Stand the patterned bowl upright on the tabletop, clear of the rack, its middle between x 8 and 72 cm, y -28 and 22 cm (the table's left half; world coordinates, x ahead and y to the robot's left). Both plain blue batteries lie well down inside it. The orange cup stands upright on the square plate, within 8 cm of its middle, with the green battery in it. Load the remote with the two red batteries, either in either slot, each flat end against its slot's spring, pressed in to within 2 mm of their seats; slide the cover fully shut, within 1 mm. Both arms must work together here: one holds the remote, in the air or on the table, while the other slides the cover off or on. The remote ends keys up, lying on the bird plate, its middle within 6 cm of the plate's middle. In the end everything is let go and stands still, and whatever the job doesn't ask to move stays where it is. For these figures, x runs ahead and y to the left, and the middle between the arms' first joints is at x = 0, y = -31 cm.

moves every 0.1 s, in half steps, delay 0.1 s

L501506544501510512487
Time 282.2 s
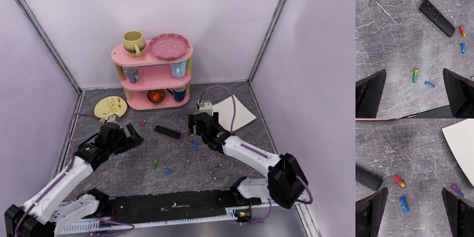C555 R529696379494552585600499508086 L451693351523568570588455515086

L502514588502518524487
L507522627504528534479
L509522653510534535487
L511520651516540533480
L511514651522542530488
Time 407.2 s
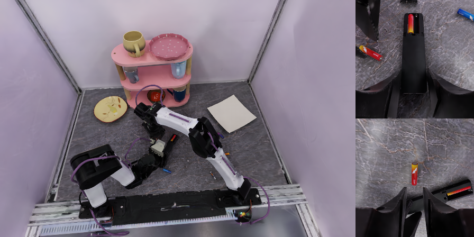C555 R473723372489598519584499554024 L484726355547531583587499451038

L502506498
L502506496
L502506498
R498512498500504502500 L502506498
R500522496500506502500 L502506498
R500526496500508502500 L502506498
R500532496500508502500 L502506498
R498526500502508502500 L502506498
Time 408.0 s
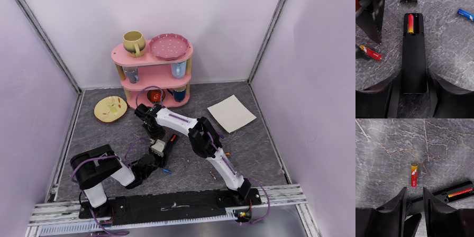C555 R473726371490598518585499553024 L484726355547531583587499451038

R496526502502508504500 L502506498
R496520502502506504500 L500506498
R498522502502506502500 L500506498
R498522500502506502500 L500506498
R498526500 L502506498
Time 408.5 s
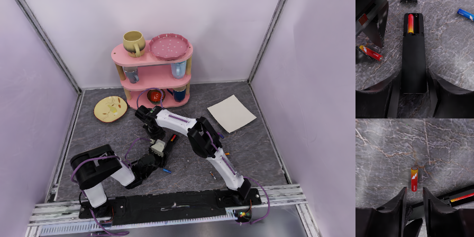C555 R473728372489598519585500552024 L484726355547531583587499451038

R500528498 L502506498
R500522500 L502506498
R500518500 L502506498
R500516500 L502506498
R500516498 L502506498
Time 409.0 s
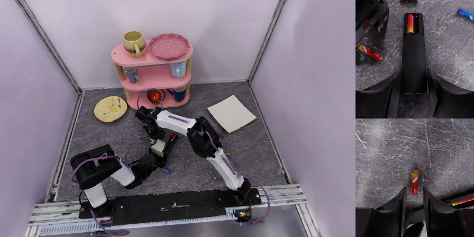C555 R473730372488597519585500552024 L484726355547531583587499451038

R502512498 L502506498
R500508500 L502506498
R502504502 L502506498
L502506498
L502506498
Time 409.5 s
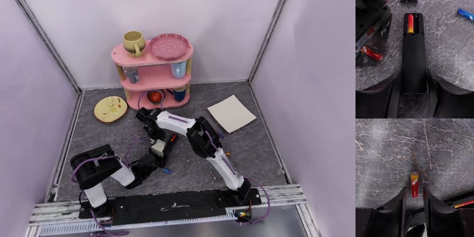C555 R473731371489598519586500550024 L484726355547531583587499451038

R500502502502500500475 L502506498
R500502502502500500475 L502506498
R500502500500498500484 L502506498
R500502500500498500491 L502506498
R500502500500498500491 L502506496
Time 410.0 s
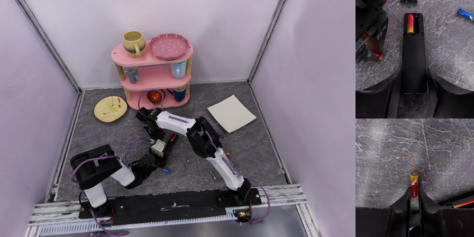C555 R473731372489597519587500550009 L484726355547531583587499451038

R500502500500498500491 L502506496
R500472500 L502506496
R500442500 L502506498
R500412500 L502506498
R500384500500500500491 L502506498
R524384500492528501491 L502506498
R555398494482556501491 L502506498
R583430486472582498491 L502506498
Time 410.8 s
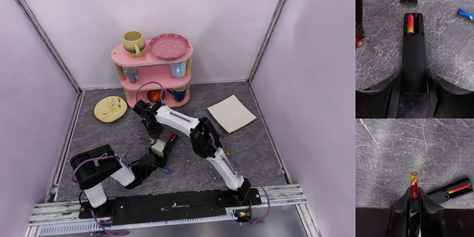C555 R472718373488597520590502543009 L484726355547531583587499451038

R595442487468598498491 L502506498
R589446486472604502491 L502506498
R584456480474606502491 L502506498
R580478474476604502491 L500506498
R572496477478602500491 L500506500
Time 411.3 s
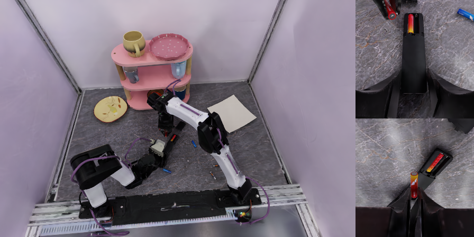C555 R489717375500600508599502483009 L484726355547531583587499451038

R553512482484582501491 L500506500
R529516490492560503491 L502506498
R506516496497536508491 L502506496
R494514500501520508491 L502506498
R488494501503510510491 L502506498
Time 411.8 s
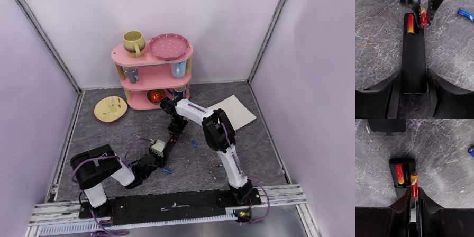C555 R498726372505600498586495448009 L484726355547531583587499451038

R488480501505504508491 L502506498
R492476499504502506491 L502506496
R492476499502500506491 L502506498
R494476500502500506491 L502506498
R494474500502500506491 L502506498
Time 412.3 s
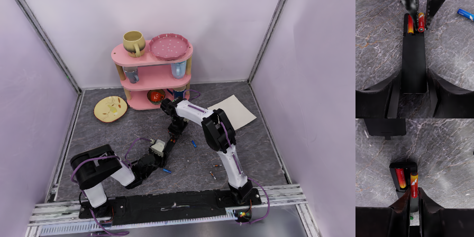C555 R498727372504600499585496447009 L484726355547531583587499451038

R494476500502500506491 L502506498
R496478498 L502506498
R500480496 L502506498
R502488496 L502506498
R504496496 L502506498
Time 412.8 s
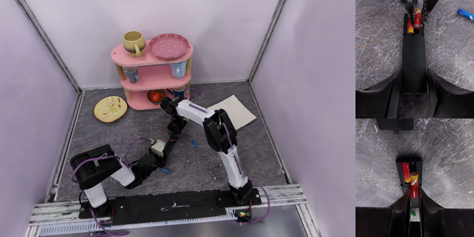C555 R496724373500600501585501447009 L484726355547531583587499451038

R504500496 L502506498
R504502496 L502506498
R504502496 L502506498
L502506498
L502506498
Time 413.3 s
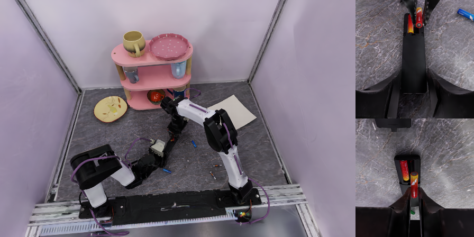C555 R497724372501600500585499447009 L484726355547531583587499451038

L502506498
L502506498
L502506498
L502506496
L502506496
L502506498
L502506498
L502506498
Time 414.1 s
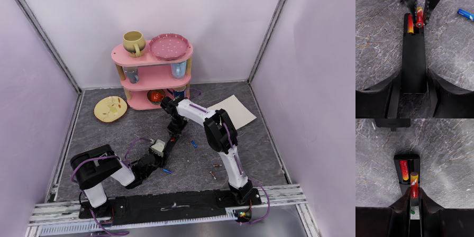C555 R496724372501600500585499447009 L484726355547531583587499451038

L502506498
L502506498
R498512502 L502506498
R496518504 L502506498
R496520504 L502506498
R496520504 L502506498
R496518504 L502506498
R496516504 L502506498
R498516504 L502506498
R498520502 L502506496
R498522502 L502506498
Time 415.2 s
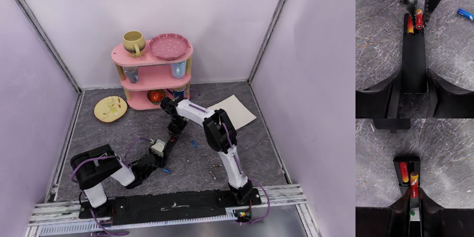C555 R496725373501600499585499447009 L484726355547531583587499451038

R500522500 L502506498
R504526496 L502506498
R507524492 L502506498
R509522489 L502506496
R509518489 L502506498
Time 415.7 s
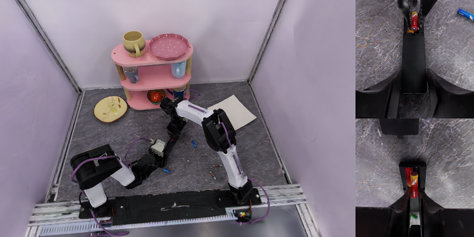C555 R495727374499600501585501447009 L484726355547531583587499451038

R509516489 L502506498
R511514487496500496491 L502506498
R511512489 L502506496
R507506492 L502506498
R502502496 L502506498
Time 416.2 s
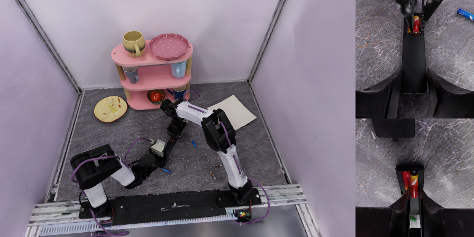C555 R496729373500600500585500447009 L484726355547531583587499451038

R502500496 L502506498
R504500496 L502506498
R504502496 L502506498
R504502496 L502506498
R502500496500500498514 L502506498
R502500496500500498509 L502506498
R502500496500500498508 L502506498
R502500498 L502506498
R500500500 L502506498
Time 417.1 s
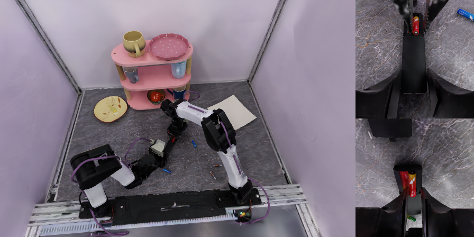C555 R496729373501600500584499446018 L484726355547531583587499451038

L502506498
R498478502 L502506498
R498458502 L502506498
R489448489496500502500 L502506498
R480440476492498505500 L502506498
R470452470491498509500 L502506498
R465470459489498513500 L500506498
R468490468491498511500 L502506498
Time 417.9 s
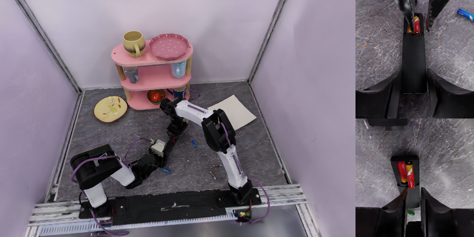C555 R495726370501600496584497446018 L484726355547531583587499451038

R476506478493500512500 L502506498
R483504489497500510500 L502506498
R482498499499500510500 L502506498
R480488505501500510500 L500506498
R480484505501500510500 L502506498
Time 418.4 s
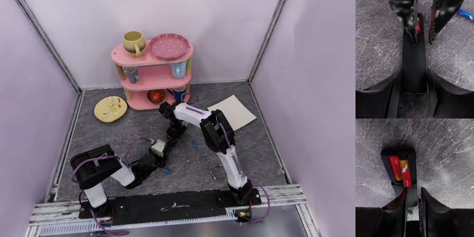C555 R494728366501600492584495447018 L484726355547531583587499451038

R482484505501500510500 L500506498
R482484503501500508500 L502506498
R484486503501500508500 L500506498
R486486505502500506500 L502506498
R488486505504500506500 L502506498
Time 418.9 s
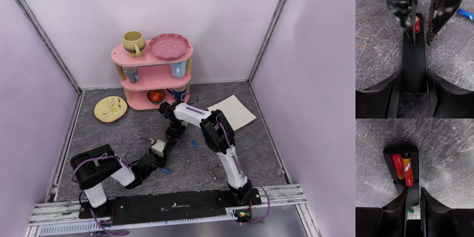C555 R493728366498600491584497446018 L484726355547531583587499451038

R492488505 L502506498
R494488506 L502506498
R496488506 L500506498
R496488504 L502506498
R496490504 L500506498
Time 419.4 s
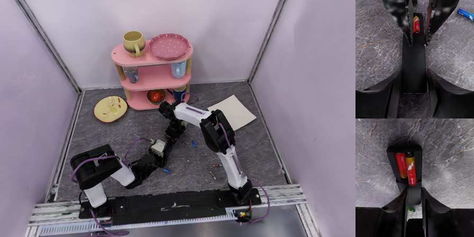C555 R493728367497600492584498446018 L484726355547531583587499451038

R498492502 L502506498
R500492500 L500506498
R500494500 L502506498
L500506498
L502506498
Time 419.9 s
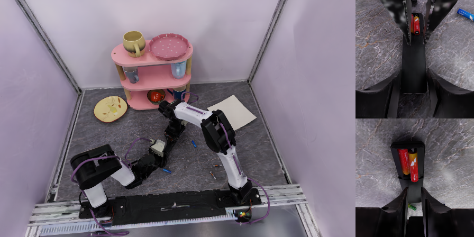C555 R492726367496600493584500446018 L484726355547531583587499451038

R502504498 L500506498
R502504500 L502506498
R502504498 L500506498
R502504500 L500506498
R502504498 L500506498
R502504498 L502506498
R502508502498500498488 L502506498
R502514502498500498488 L502506498
R502514502498500498492 L502506498
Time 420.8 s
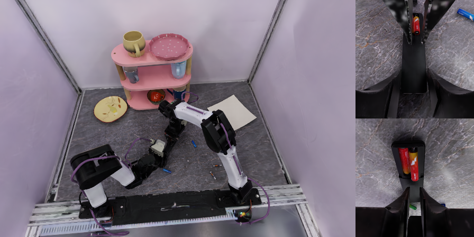C555 R492726367496600493584500446004 L484726355547531583587499451038

R502514502 L502506498
R507514511 L502506498
R513514517 L502506498
R518514525 L500504498
R522514532 L500506500
R526518534 L500506500
R530524532496498496500 L502506498
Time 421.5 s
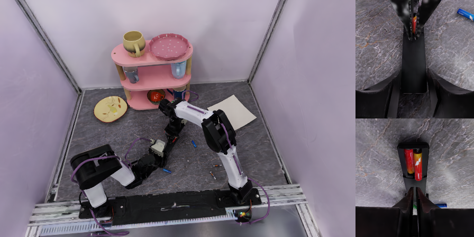C555 R492724370494600496584503446003 L484726355547531583587499451038

R532528528494498494500 L502506498
R532530526492496493500 L502506498
R527528520492496493500 L502506498
R523526512492496493500 L502506498
R522534500491496491500 L502506498
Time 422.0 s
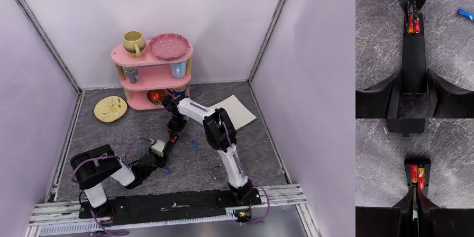C555 R494725375493600497584504446003 L484726355547531583587499451038

R519542493491498491500 L502506498
R517546491491498491500 L502506498
R517550491493498491500 L502506498
R519550489493498491500 L502506498
R519550485491500491500 L502506498
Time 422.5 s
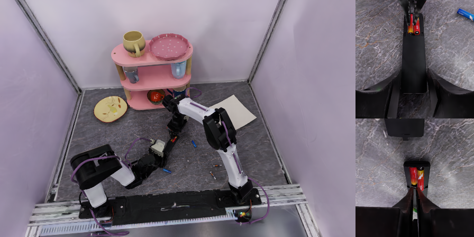C555 R495726375493600496584504446003 L484726355547531583587499451038

R517546487491500491500 L502506498
R517540489492498493500 L502506498
R515516491492498493500 L502506498
R517492491493498491500 L502506498
R517468493493498491500 L502506498
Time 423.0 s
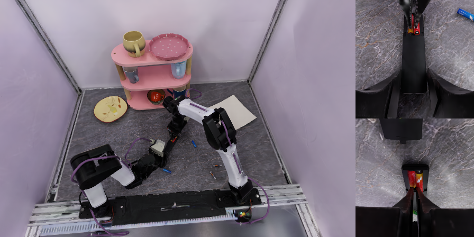C555 R495727375494600496584503446003 L484726355547531583587499451038

R514446497492498493500 L502506498
R514458497492498493500 L502506498
R519480491493498491500 L502506498
R523502486491498491500 L502506498
R521510485491498491500 L502506498
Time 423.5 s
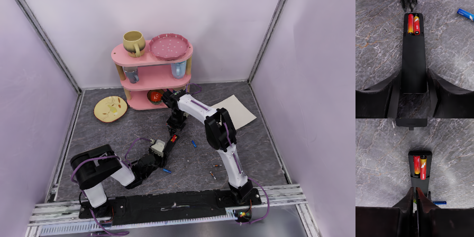C555 R494719376494600496584503446003 L484726355547531583587499451038

R519510489492500493500 L502506498
R517510491492500493500 L502506498
R515510493494500494500 L502506498
R512510495494500496500 L502506498
R510510499 L502506498
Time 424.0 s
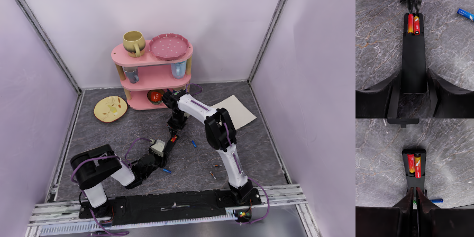C555 R495719374495600494584501446003 L484726355547531583587499451038

R506510500 L502506498
R504510500 L502506498
R502508500 L502506498
R502508502 L502506498
R502508502 L502506498
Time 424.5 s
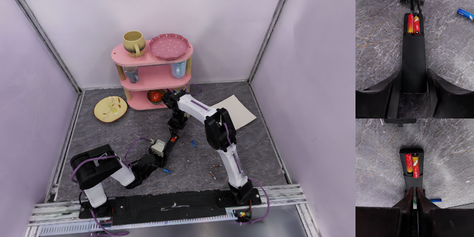C555 R496719374496600493585500447003 L484726355547531583587499451038

R500506502 L502506498
L502506498
L502506498
L502506498
L502506498
L502506498
L502506498
L502506498
L502506498
L502506498
L502506498
R493504489 L502506498
R487512479 L502506498
R484518471 L502506498
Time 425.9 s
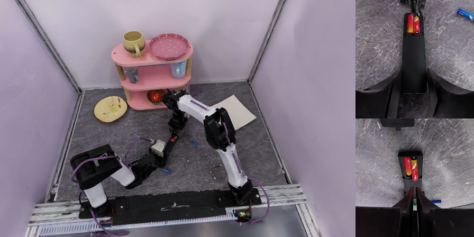C555 R496721374497600492585499447003 L484726355547531583587499451038

R481522464 L502506498
R478514470 L502506498
R479508482506500504500 L502506498
R485504491508502505500 L502506498
R490502495506502504500 L502506498
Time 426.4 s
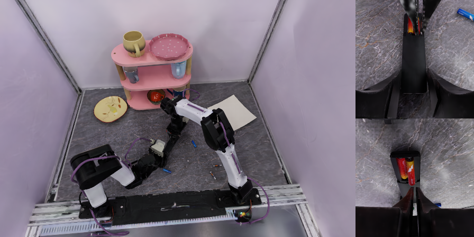C555 R495726370499600490585496447003 L484726355547531583587499451038

R490496495506502504500 L502504498
R490490495506502504500 L502506498
R492490495506502504500 L502506498
R492490493506500504500 L502506498
R492494493506500504500 L502506498
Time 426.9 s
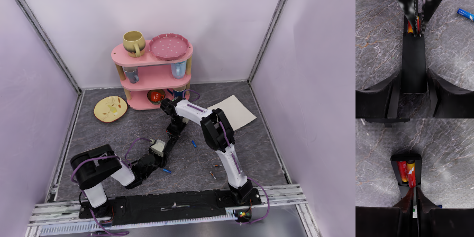C555 R495727370498600491585497447003 L484726355547531583587499451038

R494496496 L502506498
R494498500 L502506498
R496502502 L502506498
R498504502 L502506498
R498506502 L502506498
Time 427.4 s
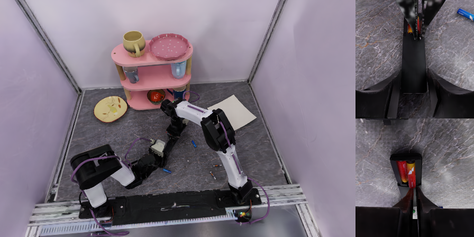C555 R494728369497600492585498447003 L484726355547531583587499451038

R500504500 L502506498
L502506498
L502506498
L502506498
L502506498
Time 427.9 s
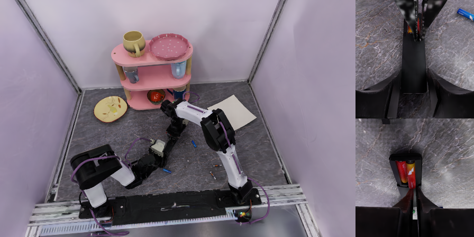C555 R494728369496600491585498447003 L484726355547531583587499451038

L502506498
L502506498
L502506498
L502506498
R500502506 L502506498
R497502508 L502506498
R497502508 L502506498
R497502508 L502506498
R499502512 L502506498
R503502516 L502506498
R505502520 L502506498
R506504523 L502506498
R508504527 L502506498
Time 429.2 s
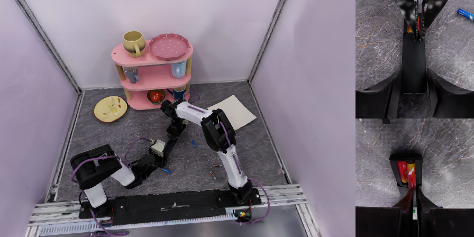C555 R494728369496600492585499447003 L484726355547531583587499451038

R510506527 L502504498
R512508527 L502506498
R514512527 L502506498
R514516527 L502506498
R516518527 L502506498
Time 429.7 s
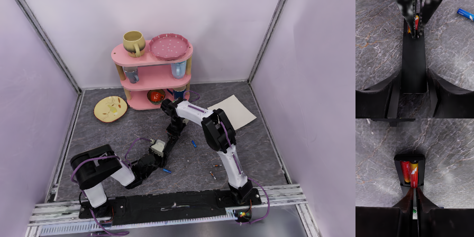C555 R494727370495600494585501447003 L484726355547531583587499451038

R518520529 L502506498
R520522528 L502506498
R516520525 L502506498
R513518521 L502506498
R507518515 L502506498
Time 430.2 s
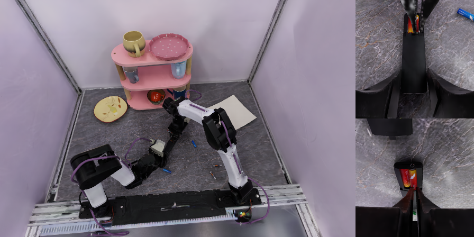C555 R496728373495600494584501446003 L484726355547531583587499451038

R507518513 L502504498
R507518513 L502506498
R507518513 L502506498
R507518511 L502506498
R506512506 L502506498
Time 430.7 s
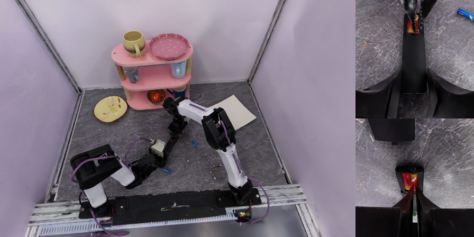C555 R496729374496600493585500447003 L484726355547531583587499451038

R504510504 L502506498
R504508502 L502506498
R504508502 L502506498
R504508502 L502506498
R502480502 L502506498
R502454500 L502506498
R508426523500502498514 L502506498
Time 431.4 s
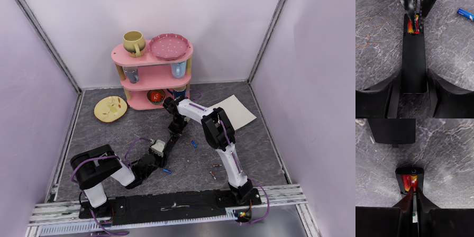C555 R496728375496600493585500447003 L484726355547531583587499451038

R517404539502502498514 L502506498
R531428566500500494534 L502506498
R550466580497500490525 L502506498
R555520570493498487531 L502506498
R553554550489496487515 L502506498
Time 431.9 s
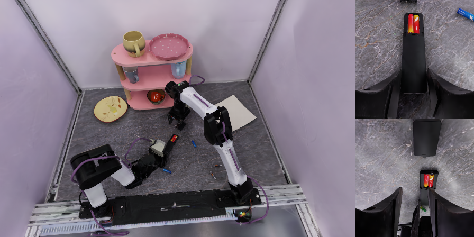C555 R499719395495600502583506445043 L484726355547531583587499451038

R533540510489494489510 L502506498
R512508495492494495500 L502506498
R495480484498494500500 L502504498
R489468481 L502504498
R489472481 L502506498
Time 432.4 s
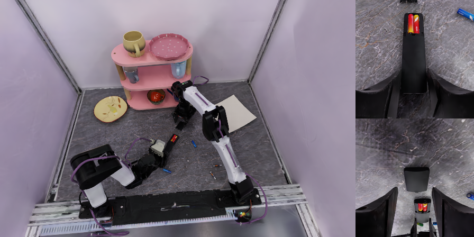C555 R505727399500600498583499445053 L484726355547531583587499451038

R489472481 L502506498
R489472481 L502506498
R489474483 L502506498
R491474489 L502506498
R494476496 L502506498
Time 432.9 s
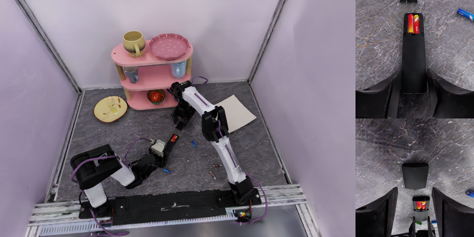C555 R504726397501600497584498446053 L484726355547531583587499451038

R500484500 L502506498
L502506498
R500506500 L502506498
R500510500 L502506498
R500508500 L502506498
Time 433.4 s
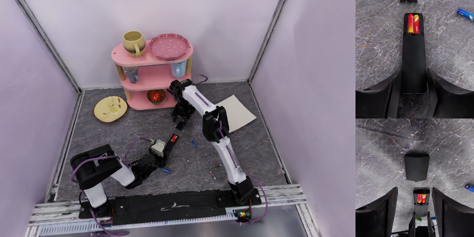C555 R504723397500600498584500447053 L484726355547531583587499451038

R500508500 L502506498
R502508500 L502504498
R502508500 L502506498
R502508500 L502506498
R502508500 L502506498
R502508500 L502506498
R504508500 L502504498
R502508500 L502506498
R502508500 L502506498
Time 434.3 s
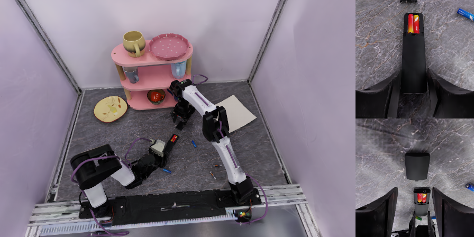C555 R504723396499600498585499447053 L484726355547531583587499451038

R500506502 L502506498
R500504502 L502506498
R500504502 L502506498
R500504502 L502506498
R504516506 L502506498
R509526511 L502506498
R509528509 L502506498
R509528513 L502506498
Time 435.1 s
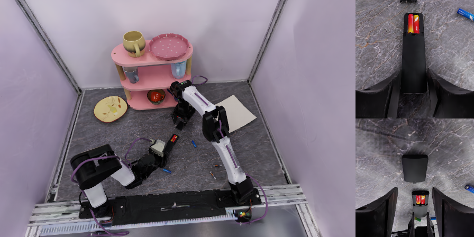C555 R504725396500600496584498447053 L484726355547531583587499451038

R507526513 L502506498
R503524512 L502506498
R501518510 L502506498
R501518508 L502506498
R502520506 L502506498
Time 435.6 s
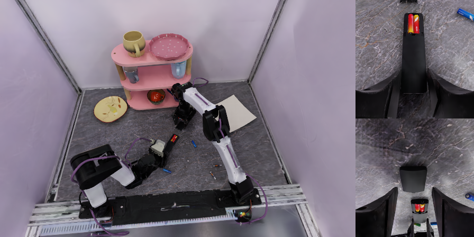C555 R505729397500600497584498446053 L484726355547531583587499451038

R502522506 L502506498
R501518508 L502506498
R501512508 L502506498
R502510506 L502506498
R502508504 L502506498
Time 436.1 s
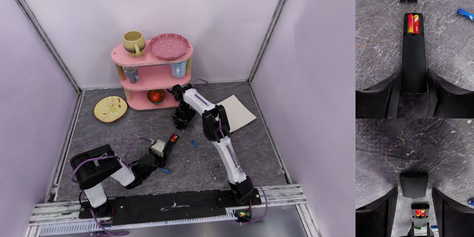C555 R505732397500600497584499446053 L484726355547531583587499451038

R502506504 L502506498
R502504504 L502504498
R502504504 L502506498
R502504504 L502506498
R502504502 L502504498
R502504502 L502506498
L502504498
L502506498
L502506498
R500502500498500500460 L502504498
R500502500498500500460 L502504498
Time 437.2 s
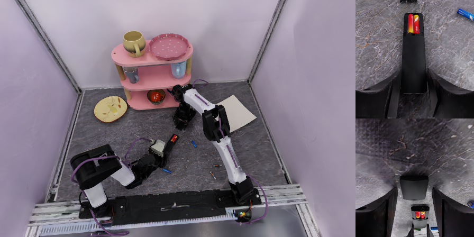C555 R506732397499600497585499447043 L484726355547531583587499451038

R500502500500500500460 L502506498
R498500502500500500463 L502506498
R498502502500500500463 L502506498
R498502502500500500463 L502504498
R498474502 L502504498
